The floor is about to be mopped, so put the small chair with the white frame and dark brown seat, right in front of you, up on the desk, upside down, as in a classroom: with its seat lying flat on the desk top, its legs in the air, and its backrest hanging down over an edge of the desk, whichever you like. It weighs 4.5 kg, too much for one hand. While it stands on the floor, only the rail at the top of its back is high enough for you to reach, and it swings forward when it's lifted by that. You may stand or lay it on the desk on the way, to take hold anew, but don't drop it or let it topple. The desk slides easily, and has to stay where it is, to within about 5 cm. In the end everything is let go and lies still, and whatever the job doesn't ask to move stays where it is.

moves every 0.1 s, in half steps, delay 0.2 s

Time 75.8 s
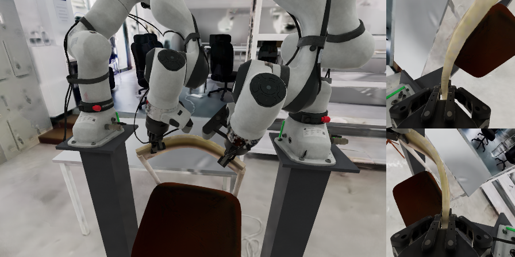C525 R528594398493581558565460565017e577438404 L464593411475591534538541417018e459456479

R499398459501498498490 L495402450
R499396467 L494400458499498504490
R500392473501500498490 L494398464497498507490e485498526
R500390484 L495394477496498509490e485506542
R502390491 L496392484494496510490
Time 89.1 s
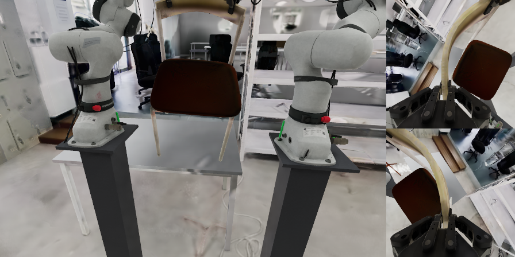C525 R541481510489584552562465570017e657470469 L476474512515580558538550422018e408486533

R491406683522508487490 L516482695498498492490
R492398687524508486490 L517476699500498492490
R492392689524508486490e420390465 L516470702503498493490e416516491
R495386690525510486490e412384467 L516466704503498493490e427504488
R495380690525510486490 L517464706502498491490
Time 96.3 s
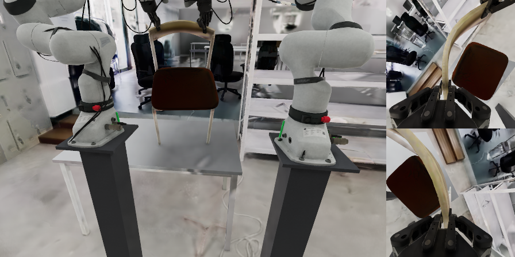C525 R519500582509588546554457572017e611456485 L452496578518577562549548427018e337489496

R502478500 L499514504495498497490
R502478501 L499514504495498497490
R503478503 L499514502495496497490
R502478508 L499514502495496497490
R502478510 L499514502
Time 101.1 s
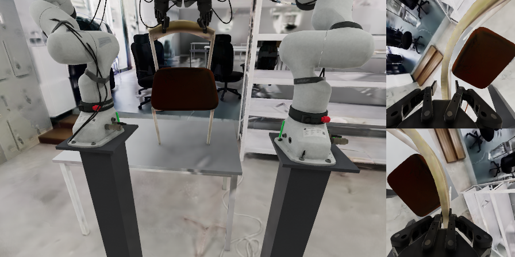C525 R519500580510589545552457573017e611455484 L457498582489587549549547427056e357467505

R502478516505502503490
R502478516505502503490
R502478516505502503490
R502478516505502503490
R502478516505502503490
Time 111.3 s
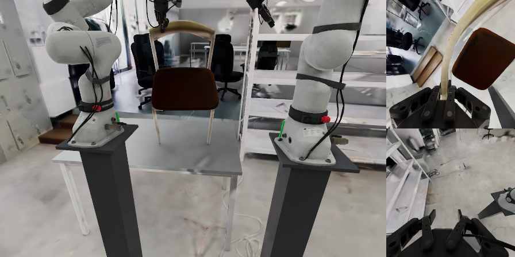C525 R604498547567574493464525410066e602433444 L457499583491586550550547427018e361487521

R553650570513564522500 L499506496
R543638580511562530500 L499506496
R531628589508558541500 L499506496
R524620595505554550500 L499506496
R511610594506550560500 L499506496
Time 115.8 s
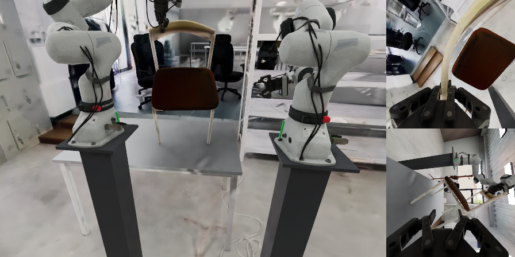C525 R597581579402517493483402504066e623494503 L457499583491586550550547427018e361487521

L499506496
L499506496
L499506496
L499506496
L514500499497502505490
L531492501497502507490
L551484507498502509490
L570476510496504511490
L590470518496508509490
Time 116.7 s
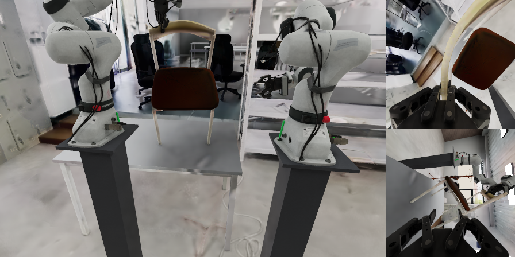C525 R597581579402517493482402503066e623494503 L457499583489586550549548428018e362486521

L608462522496512507490
L500500500500500500490
L500500500
L489502488
L489502488
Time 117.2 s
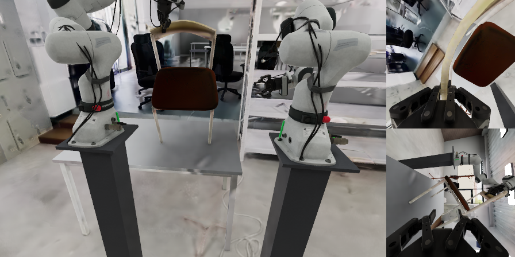C525 R597581580402517493483402503066e623494503 L458499585484586549547550427018e365482521

L487502489
L488502491
L488502491
L488502493
L488502493
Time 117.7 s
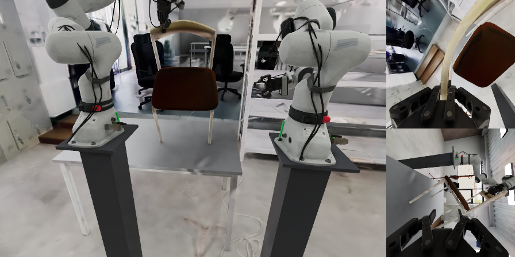C525 R597580580402517493483402502066e623494503 L458499585484585550547551428018e364482521

L494500501
L503498512497500497490
L510496524495502495490
L519494539495504495490
L528490551492504494490
L538488557493506496490
L547486559493506497490
L556484557494506499490
L567480552496510501490
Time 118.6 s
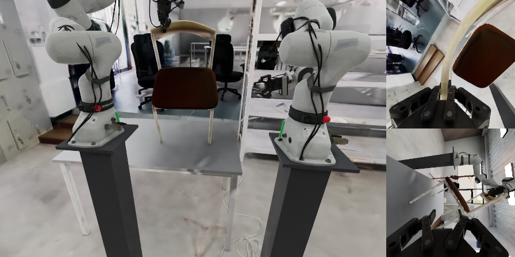C525 R597581579402517493482402503066e623494503 L458499591486587547548547426018e366482522

L579476547499512502490
L593472546501518504490
L603468546501522504490
L608466549503528503490
L609466553504534501490
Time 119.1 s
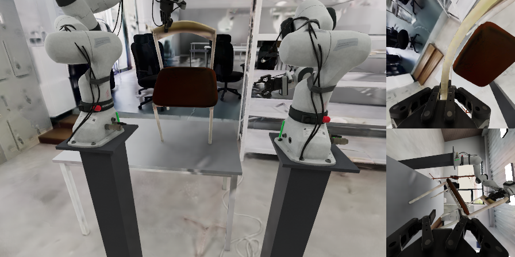C525 R597581579402517493482402503066e623494503 L461498600484589544543546422018e373481525

L606466558504536499490
L600466559505538495490
L590466561504540493490
L586466560503540493490
L583464559502540491490
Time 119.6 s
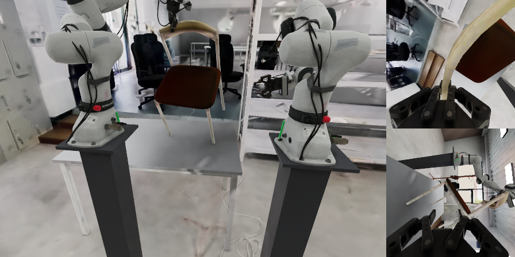C525 R597581579402517493482402503066e623494503 L470498611489588546525548416018e381480527

L585462558502540491490
L585462556502540489490
L581464557501542487490
L575466557501540485490
L566470556501536485490
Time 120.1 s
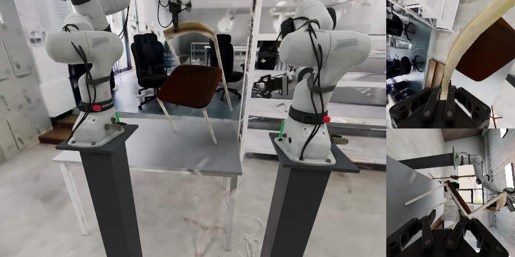C525 R597581579402517493482402503066e623494503 L475499623498588547506547412018e384482529

L554474555498532484490
L544478556499528486490
L529482553497524486490
L512486551497520488490
L492490547498514492490
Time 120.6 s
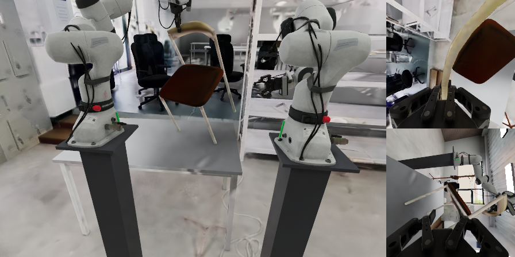C525 R597581579402517493482402503066e623494503 L481498632510588545495546411018e388485531

L479494542499508494490
L470496538
L467498534
L466500530500500500490
L466500529
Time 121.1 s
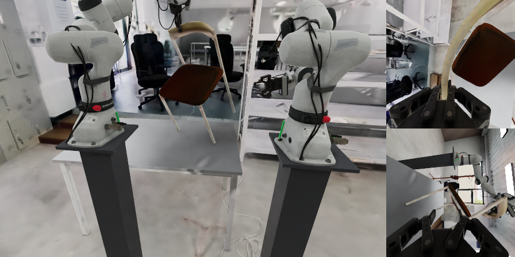C525 R597581579402517493482402503066e623494503 L481498636516588544492546411018e390487532

L464502529499498504490
L462504529
L463504527
L467504526
L470504523
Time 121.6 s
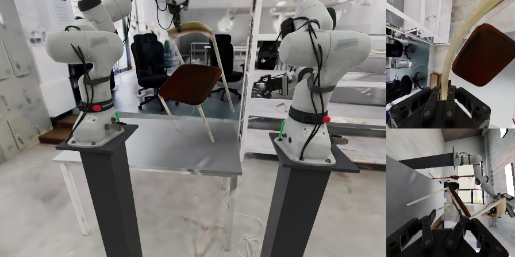C525 R597581579402517493482402503066e623494503 L478498638516589544492545411018e390487532

L472504521
L474504520
L474504520
L474504520
L474504520
L474504520
L474504520
L474504520
L474504520
L474504520
L474504520
L470504523
L469504526499498502490
L466502529498496500490
L462500531496494499490
L461500534495492497490
L461498536493490496490
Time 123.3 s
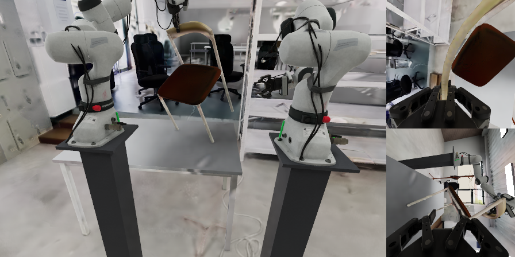C525 R597581579402517493482402503066e623494503 L477498639515589544493545411018e390487532

L465498535493486496490
L500500500500500500490
L500500500
hold
hold
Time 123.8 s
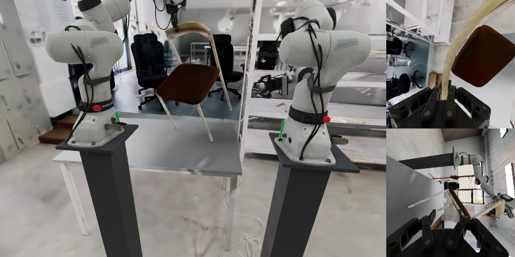C525 R597581579402517493482402503066e623494503 L475498641516589543496544410018e389487532

R484510493500504500500
R471520488500508502500
R444538478500514502500
R423552469503520503500
R398564460505526505500
R384566451505530505500
R378564444503534503500
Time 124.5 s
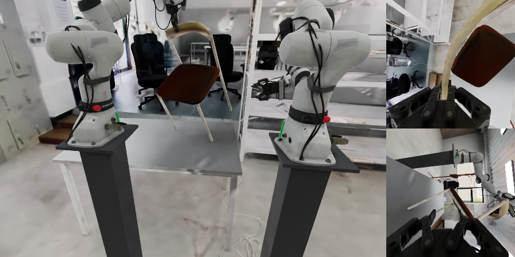C525 R589589577401515497485401504066e620494504 L475498641516589543496544410018e389487532

R377560440502536501500
R381556439502536501500
R385554438502536500500
R389554437502534500500
R393558437502534500500
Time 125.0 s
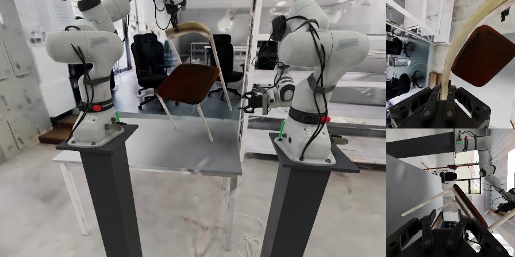C525 R565605569402509515492401506066e611494506 L475498641516589543496544410018e389487532

R395562436501534498500
R395570438501534498500
R395578438501532498500
R395584438501530498500
R391582453501528496500
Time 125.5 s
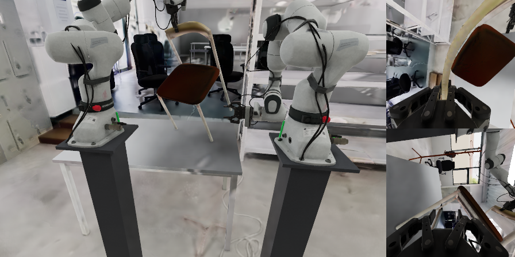C525 R543616561406505534498400507066e603497507 L475498640515589543495545411018e389487532

R386576469501524496500
R380558497501518494500
R376544525502510491500
R387532543502506491500
R400526548502502491500
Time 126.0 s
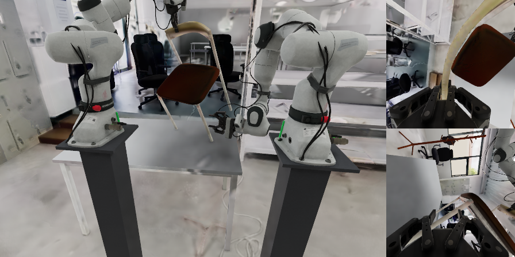C525 R520627557412502547502400508066e595506508 L475498640515589543495545411018e389487532

R421524541500502492500
R440526532498502492500
R458528522498502492500
R468528514496504493500
R481526505496504493500
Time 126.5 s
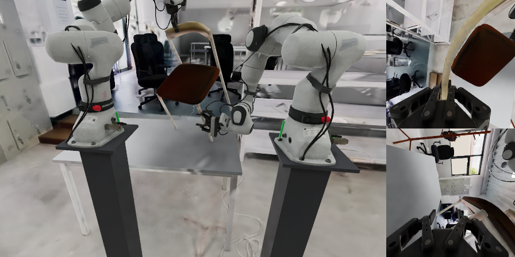C525 R503627566412502547500400506066e587511507 L475498641515589544495545411018e389487532

R489524496496504493500
R496522493497502495500
R500522490496502493500
R500520490496502493500
R500520490496502493500
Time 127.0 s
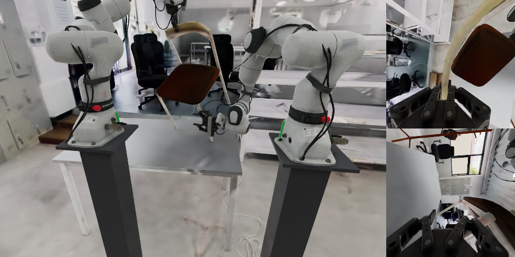C525 R501628568412502548500400506066e585512507 L475498641515589544495545411018e389487532

R500516490497502495500
R500510490
R500506492
R503502495
R505498497
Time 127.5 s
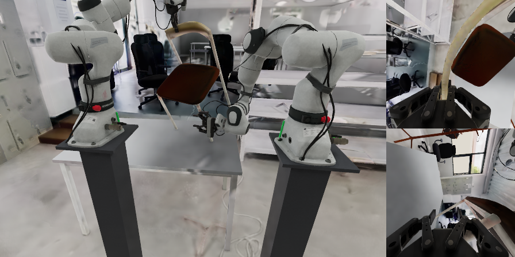C525 R500630567413505548498400508066e584513506 L475498641515589544495545411018e389487532

R508498498
R505498497
R503496497
R499494496
R500492498
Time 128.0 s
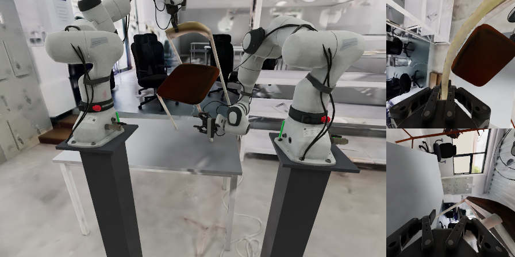C525 R501631567413506549498400508066e584513506 L475498641515589543495545411018e389487532

R500492498
R500492498
R500492500
R504484507
R508478515
R520474526 L502500500500496498490
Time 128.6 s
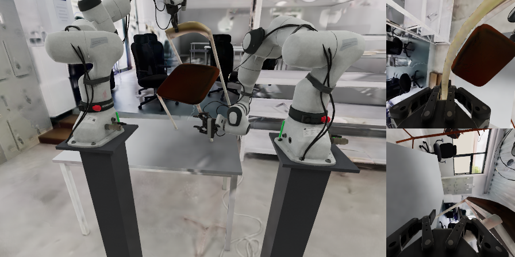C525 R501631567413506548497400508066e584512506 L475498641515589543495545411018e390487532

R534472533 L504500499500494498490
R547480534 L506500499500488498490
R553486533 L508500500500484498490
R559490534 L510500500500478498490
R565490542497500505500 L508500500500474498490
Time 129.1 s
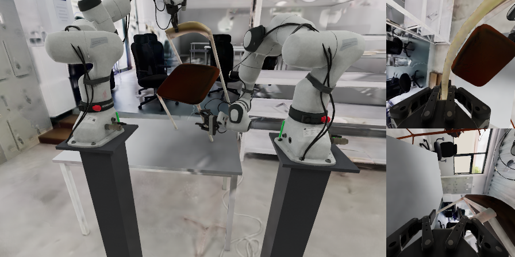C525 R505628572413507549495400506066e585510506 L475498641515589544497545411018e390487532

R571488551497502507500 L508500498500472500490
R576486561496502507500 L506502499500470500490
R577486568496502507500 L506502499500470502490
R574484573497500507500 L502502500500468502490
R570484580498500509500 L500502500500468502490
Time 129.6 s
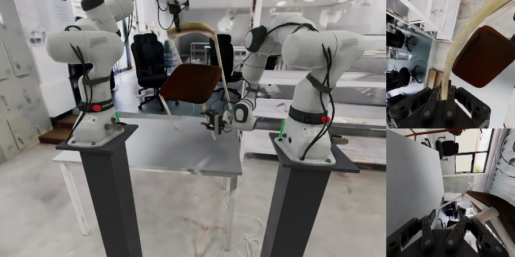C525 R515629576414508550494400507066e587510507 L478498641511588546508545411018e394486533

R566484583498500509500 L498502500500468502490
R563486584498500509500 L497502503500470502490
R561490585500500508500 L497502503501470504490
R559494587500500508500 L495502503501470504490
R557498587500500510500 L493502504501470504490
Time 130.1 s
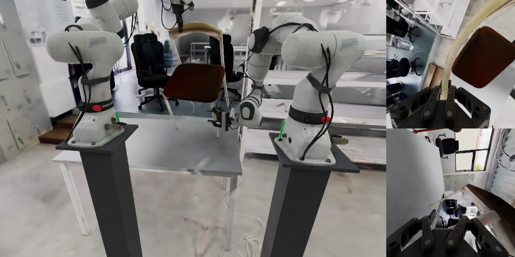C525 R527627586414509551494400507066e591510508 L481498641504588547523545414018e399484533

R552500591500500510500 L493502504501470504490
R548502592500500510500 L493502504499470504490
R542502591500498508500 L493502506499470504490
R539502589500498508500 L493502506501470504490
R534504586500498508500 L493502506500472502490
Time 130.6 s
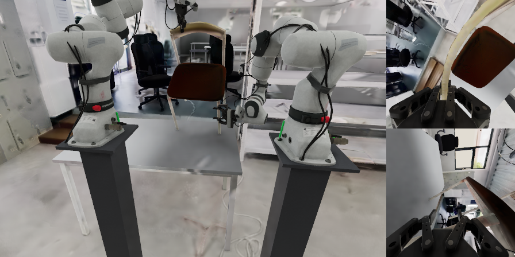C525 R537627597415508553495400507066e595514508 L483498642497588548536546418018e406483532

R530504583499498506500 L495502505500472502490
R522506577499498506500 L493502504500476502490
R518506570499498504500 L493502504500478502490
R512506559497496505500 L493502504500480502490
R508506552497496505500 L493502504500484502490
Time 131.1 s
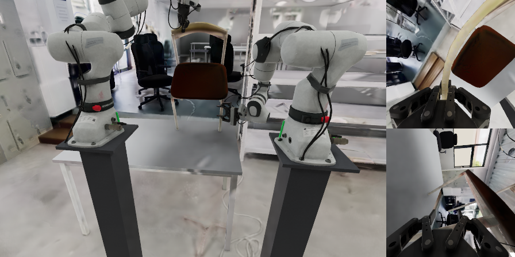C525 R543627607416507554496400506066e597520508 L484498643490588547545546424018e413481531

R503506540497496505500 L492502502500486502490
R499506533 L492502500500490500490
R496506528 L490502500500492500490
R495506524 L490502500500492500490
R495506522 L490502500500494500490
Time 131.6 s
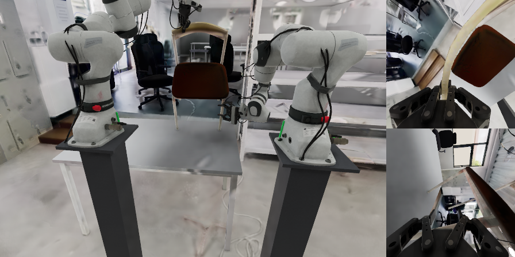C525 R545627611416506554497400507066e598523508 L484499643488588547549546426018e417481530

R495506522 L492502500500494500490
R495504522 L492502500
R494502520 L492502500
R496498519 L492502502
R496494517 L492502502
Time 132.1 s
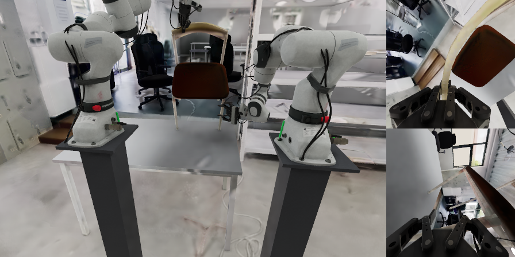C525 R545628611415507553498400509066e598525507 L484499643487588547550546427018e417480530

R496492517 L492502502
R496490517 L492502502
R495490515 L492502502
R494490512 L494502501
R496490507 L496502501
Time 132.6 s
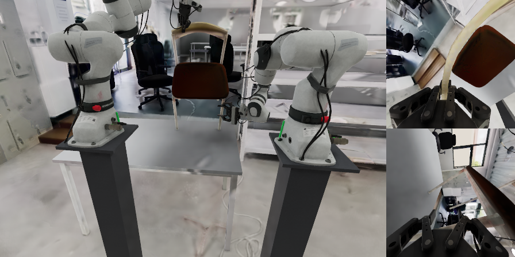C525 R545629613415506552498400508066e599527507 L484499643486587547552547428018e417480530

R497492503
R499492502
R498492500
R500494500
R500494500
R500494500
R500494500
R500494500
R500494500
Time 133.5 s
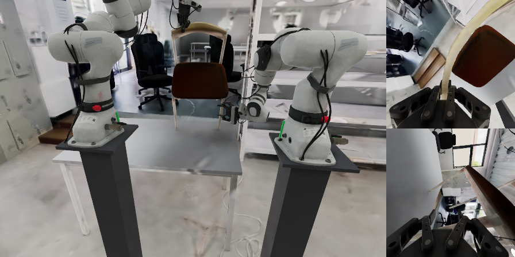C525 R545628613415506552498400508066e599528507 L483499643486588546552546428018e417480530

R500494500
R500494500
R500494500
R512492489 L501502498
R524492478
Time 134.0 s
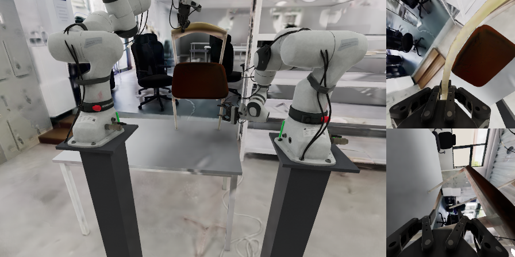C525 R545628613415506552498400508066e599527507 L483499643486588546551546427018e417480530

R544492461 L502502491
R565494444 L501502487502500501490
R591498423 L502502475504500501490
R610500409499504494500 L502504463506498499490
R618494399501500494500 L502506446510498498490
R616488391501496494500 L503508432512498497490
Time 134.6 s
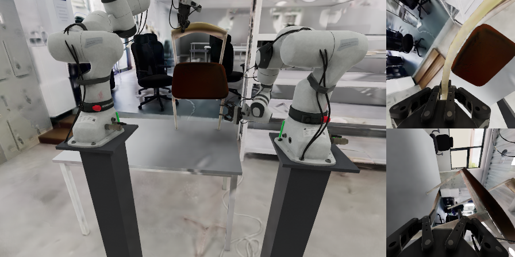C525 R551626608414502551502400507066e603524507 L483499641486587547549547427018e412480530

R593470398501482496500 L501510416516496496490
R571454408501474498500 L503514405518496496490
R550442423503466497500 L502518393519498495490
R538440434502464500500 L502520387521498493490
R534442441500464500500 L502524385523498493490
